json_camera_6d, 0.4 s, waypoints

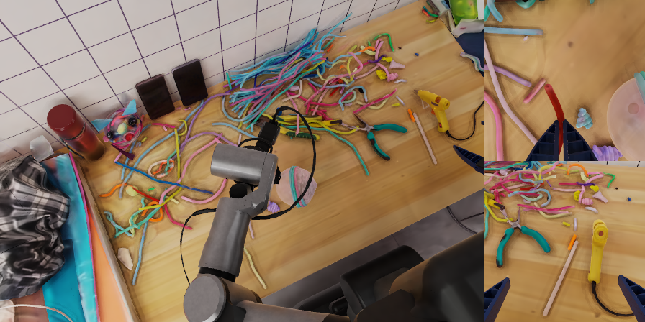R 572 -58 996, -53 -42 74, 78 -58 23, 102. L 46 23 1041, 15 4 99, 94 32 -15, 3. Camera 1073, 0 -31 -95
{"right": {"position": [0.572, -0.058, 0.996], "rotation": [-0.335, -0.693, -0.639, 0.779, -0.585, 0.226], "gripper": 0.102}, "left": {"position": [0.046, 0.023, 1.041], "rotation": [0.322, -0.947, -0.005, 0.935, 0.319, -0.152], "gripper": 0.003}}

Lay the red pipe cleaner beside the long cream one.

{"right": {"position": [0.572, -0.058, 0.996], "rotation": [-0.335, -0.693, -0.639, 0.779, -0.585, 0.226], "gripper": 0.102}, "left": {"position": [0.076, 0.162, 1.000], "rotation": [0.012, -0.996, 0.083, 1.000, 0.010, -0.023], "gripper": 0.000}}
